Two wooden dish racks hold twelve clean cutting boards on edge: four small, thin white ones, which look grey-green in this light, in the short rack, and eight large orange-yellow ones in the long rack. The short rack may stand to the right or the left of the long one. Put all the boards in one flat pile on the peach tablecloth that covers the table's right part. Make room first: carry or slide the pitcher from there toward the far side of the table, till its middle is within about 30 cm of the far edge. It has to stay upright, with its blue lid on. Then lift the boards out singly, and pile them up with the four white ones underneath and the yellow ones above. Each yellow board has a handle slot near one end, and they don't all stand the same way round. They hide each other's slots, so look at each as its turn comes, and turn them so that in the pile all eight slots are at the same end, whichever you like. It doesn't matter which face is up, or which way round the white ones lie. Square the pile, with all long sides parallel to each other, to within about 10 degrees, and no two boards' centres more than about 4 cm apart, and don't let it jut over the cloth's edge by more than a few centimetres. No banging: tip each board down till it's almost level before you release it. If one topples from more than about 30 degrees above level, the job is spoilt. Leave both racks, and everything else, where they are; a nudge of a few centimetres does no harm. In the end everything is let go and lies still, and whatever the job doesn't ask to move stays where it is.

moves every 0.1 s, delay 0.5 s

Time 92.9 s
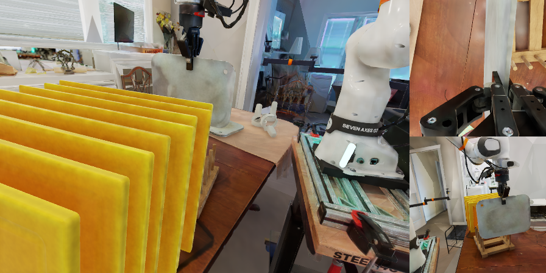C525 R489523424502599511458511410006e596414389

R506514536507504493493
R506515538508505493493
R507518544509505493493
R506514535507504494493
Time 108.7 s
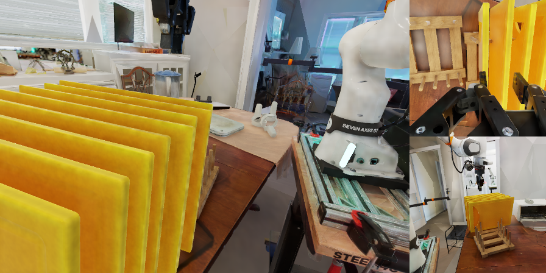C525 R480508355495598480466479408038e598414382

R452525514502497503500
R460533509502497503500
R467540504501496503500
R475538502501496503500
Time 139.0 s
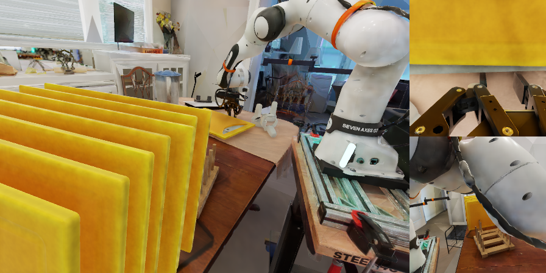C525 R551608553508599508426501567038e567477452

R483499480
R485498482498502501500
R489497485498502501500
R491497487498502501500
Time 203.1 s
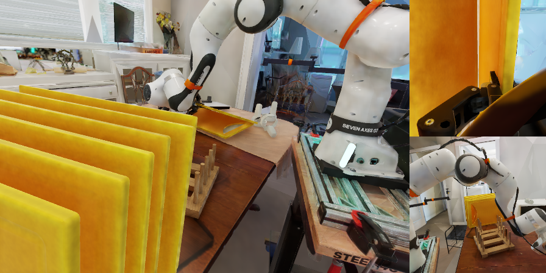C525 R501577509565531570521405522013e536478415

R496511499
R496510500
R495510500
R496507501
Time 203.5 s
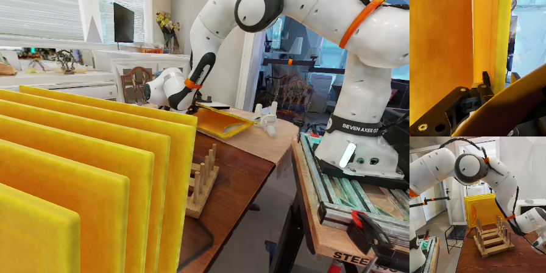C525 R503574509566529569520404521039e536477415

R496506501
R497504501
R498503501
R497517500496500504500
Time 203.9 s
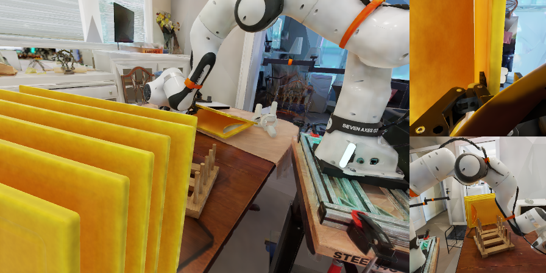C525 R502576509566530569520405522038e536477415

R496531498493501508500
R497531498492501508500
R498534495490503510500
R499536494488504511500
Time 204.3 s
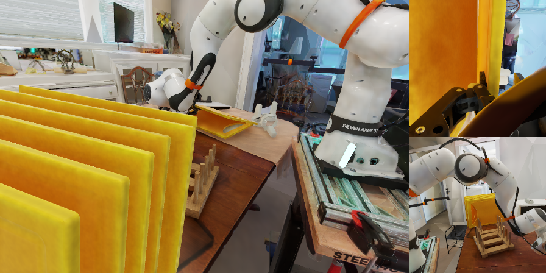C525 R502577509565531570520405523038e536477415

R495531488490504510500
R491524483492504508500
R492515484495504505500
R489510481496503504500
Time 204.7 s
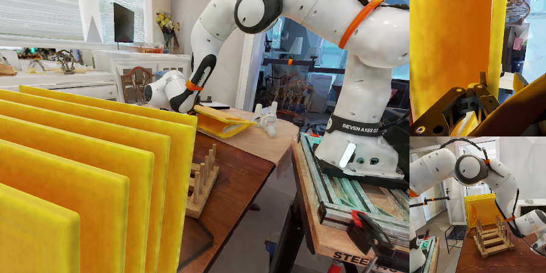C525 R499584508561539569525408530038e537478417

R487507482496503504500
R488505482497504504500
R491503486498504503500
R492502489498504502500
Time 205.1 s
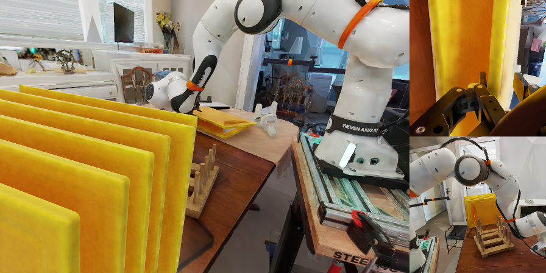C525 R498591506558548566531412536038e537479419

R492501490499504501500
R492501491499504501500
R492500491499504500500
R493500491499504499500
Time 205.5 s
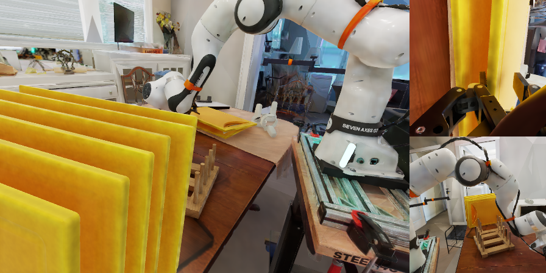C525 R494592503557551565533414538038e537479418

R494500491499504499500
R497500492500504499500
R499503493499504499500
R503508492499504499500
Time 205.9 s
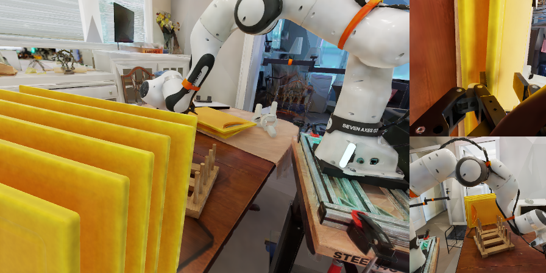C525 R492592501556552565535415539038e537479418

R506510493498504499500
R506511492498504499500
R506511492498504499500
R505510494498504499500
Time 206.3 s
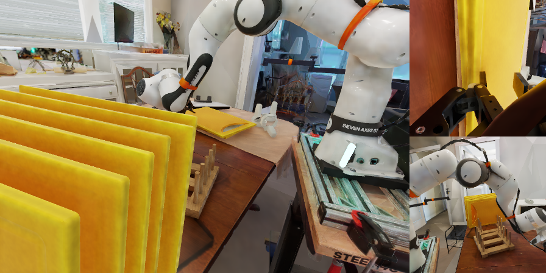C525 R488589501556552565535414538038e536480417

R502507496
R500504498
hold
hold
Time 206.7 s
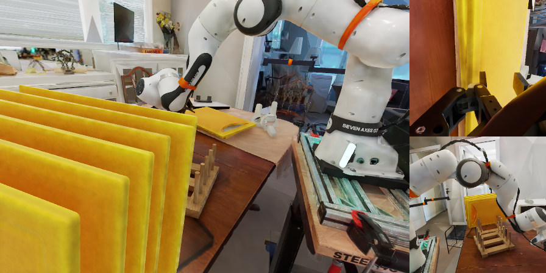C525 R489590500557552564535414538038e536481417

hold
hold
hold
hold
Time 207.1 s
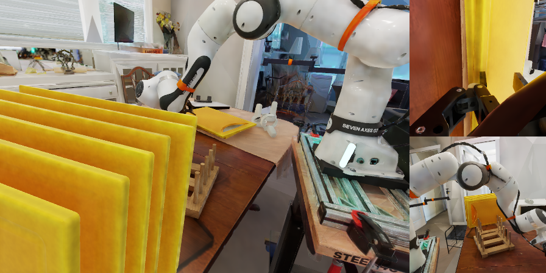C525 R489592499559552562535415539038e536483417

hold
R502505496
R503511492
R507518489
R510522487
R509518490
R508513494
R507508498502500503500
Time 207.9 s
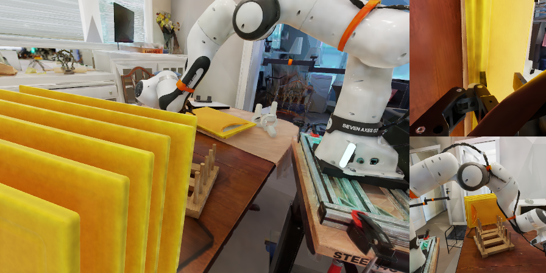C525 R489593499559552562535415539038e536484417

R507505503502500504500
R508504506502500504500
R509503510502499504500
R509502512501499504500
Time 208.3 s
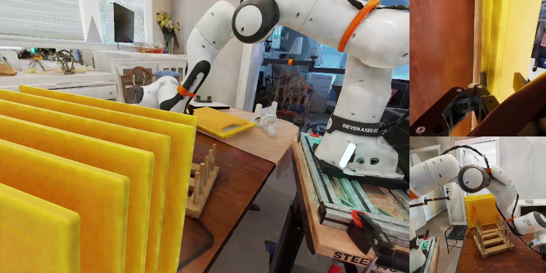C525 R492598496560551561533414540038e535485416

R508502511501499504500
R508501511501499505500
R507500511501498505500
R508500511501498504500
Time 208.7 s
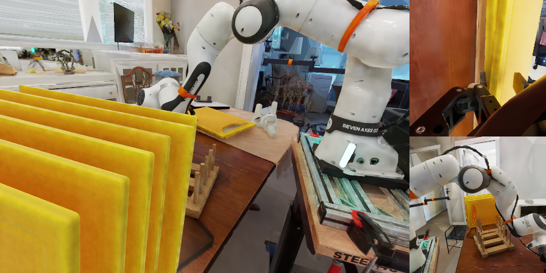C525 R494598496561550561532414539038e535486416

R509500512501499504500
R511500514502499504500
R511500514502499504500
R510500514502499504500
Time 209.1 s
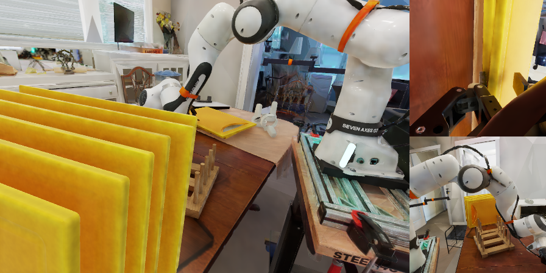C525 R495599497561551561533414539038e535486417

R510500513502499503500
R510500513502499503500
R510500513502499503500
R510500513502499503500
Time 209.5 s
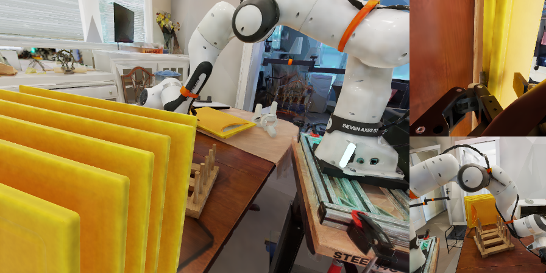C525 R495599497560551561533414539038e536485417

R510500512502499502500
R509500509
R508500508
R507500506
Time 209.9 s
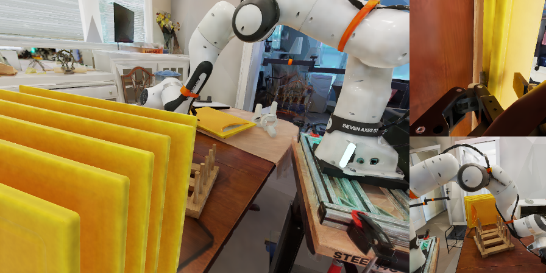C525 R495599498560552561534415539038e536484417

R505500504
R504500502
R502500501
hold
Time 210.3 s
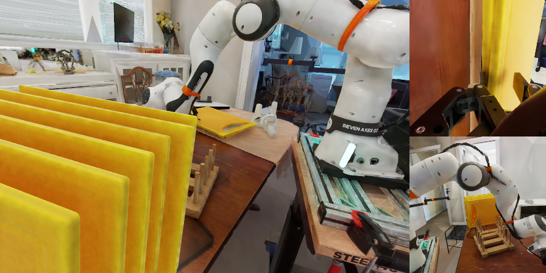C525 R496599500559552562535415539038e536483418

hold
hold
hold
R494499492
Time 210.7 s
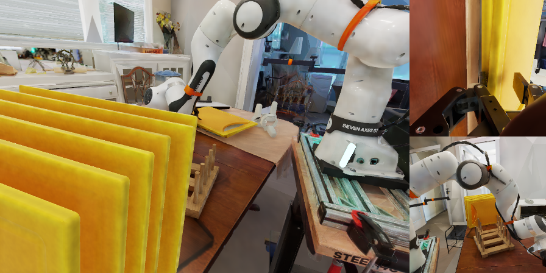C525 R497599501559552562535415538038e537482418

R487497485
R480483477495500505500
R473469469490500510500
R470447465484500515500
R472431464479500518500
R482444471481500514500
R491463477486499508500
R496486480490499504500
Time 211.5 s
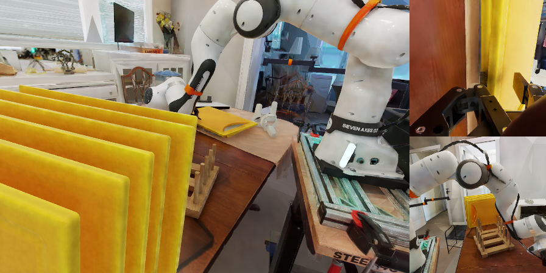C525 R495597500557554562537416539038e538477418

R495504480492498501500
R492509481493498501500
R489507483494498501500
R489502488496499501500
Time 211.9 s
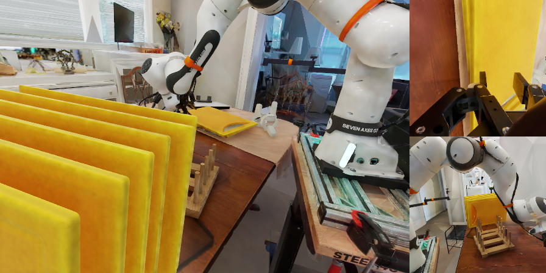C525 R489581496549568555548426547038e542463419

R491499495
R494498500
R496497503
R498498503
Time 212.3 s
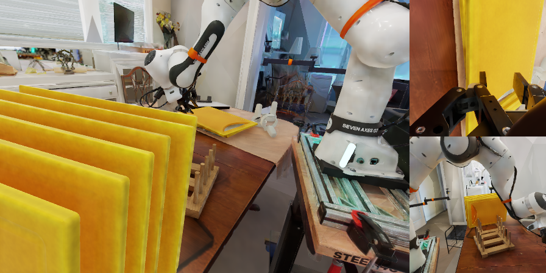C525 R491579493548571552549429551038e545458419

R500500502
hold
hold
hold
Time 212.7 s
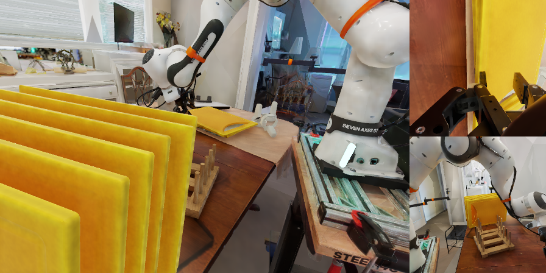C525 R488580490547573550549432554038e545458419

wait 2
R500500500e499501500
R498499497501502501500e499499498
R495496493501503503500e500497496
R492493487503506506500e500494494
R488489480504508508500e501490490
R484484472505511511500e502485487
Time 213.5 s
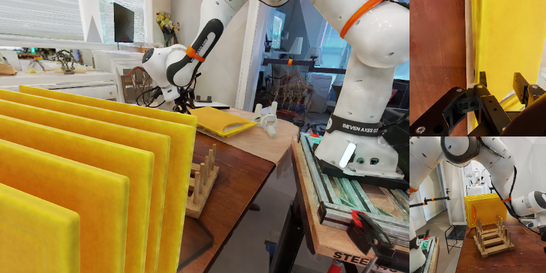C525 R488579490546573550550432554038e545458419

R482479466506513514500e504480483
R481475461507515516500e506476481
R482473456507517517500e508473479
R483471450507519518500e510470478
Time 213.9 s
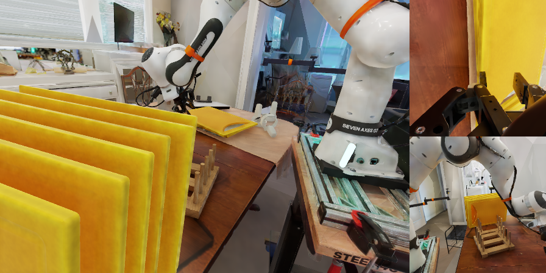C525 R487579489546574549553433552038e545458418

R485470446506521519500e513467476
R486468442506523520500e515465475
R487467439506524521500e518464474
R488465435506526522500e520463473
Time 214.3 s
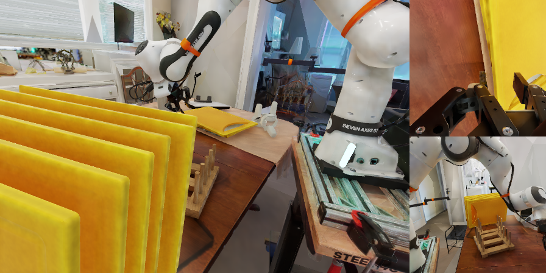C525 R480576481542578546567439542038e545455415

R490464432505528523500e523462473
R491464429504529524500e526462472
R493463428503531524500e528462473
R496463426502532523500e530463473
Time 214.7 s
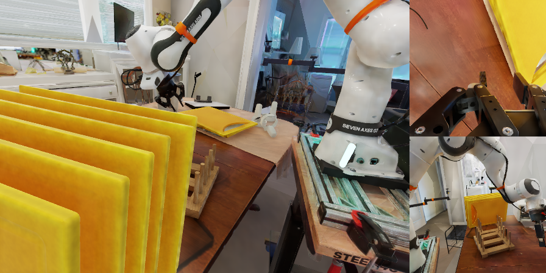C525 R472569465537583542584451524038e546449409

R499462425501533523500e533464474
R502462424501534522500e535465475
R505462423500535521500e537466476
R508462423499536520500e539467477
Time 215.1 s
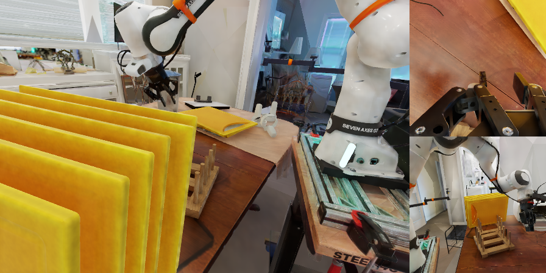C525 R465558442528589535596472494038e551441400

R511462424497537519500e541469478
R514463426496537518500e543470480
R517463428495537516500e544472482
R520464430495537515500e545474485
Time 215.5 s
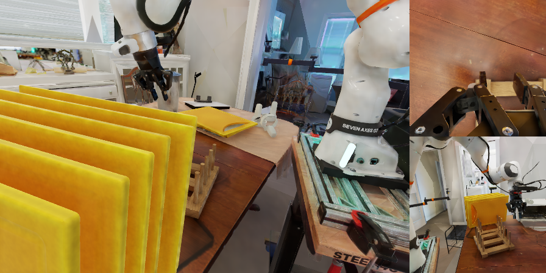C525 R462549422521594528594489466038e556433394

R523465432494537514500e546476487
R525467434494537512500e546478489
R527468437493536510500e546480491
R529469441492535509500e546482493
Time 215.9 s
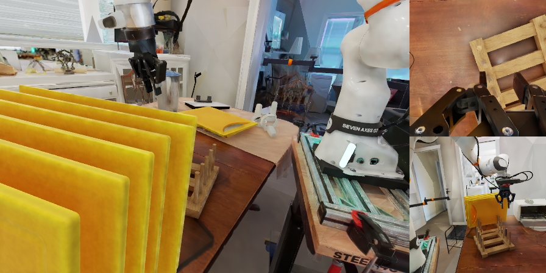C525 R462536395512598516574502432038e566426387

R529471444492534508500e545483495
R530472448492533507500e545485497
R531474452492531505500e543487498
R531476456492530504500e542489500
